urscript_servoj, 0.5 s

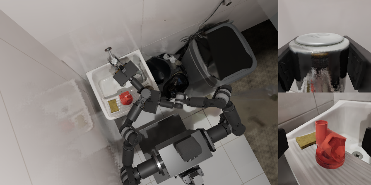R joints 33 102 124 86 -27 -27 7, 450 112 110, 60 73 -33, 72 -67 -18, 86. L joints -38 115 -157 35 -47 -75 97, 715 153 286, 94 32 10, 32 -95 1, 41. Camera 267 182 1394, 17 -8 -98, -43 -90 0
servoj([0.5807, 1.7763, 2.1608, 1.4950, -0.4629, -0.4669, 0.1172]) # right
rq_move(0) # right
servoj([-0.6618, 2.0041, -2.7488, 0.6064, -0.8167, -1.3056, 1.6871]) # left
rq_move(133) # left

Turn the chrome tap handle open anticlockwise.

servoj([0.5144, 1.7976, 2.1853, 1.4472, -0.4400, -0.4891, 0.0693]) # right
rq_move(141) # left
